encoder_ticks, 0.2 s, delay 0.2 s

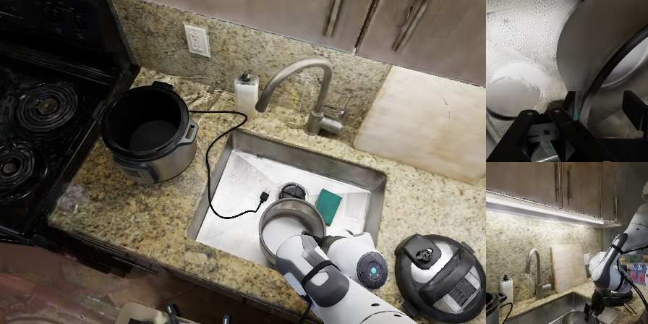R joints 88 -26 -123 -156 -5 177 -19, 414 -160 120, 32 21 -92, 19 94 28, 49. Camera 147 -18 1105, 43 11 -90, 25 -97 0
3045,1753,650,276,1993,4066,1826,49

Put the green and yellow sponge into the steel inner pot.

3011,1826,729,346,2006,3906,1880,56
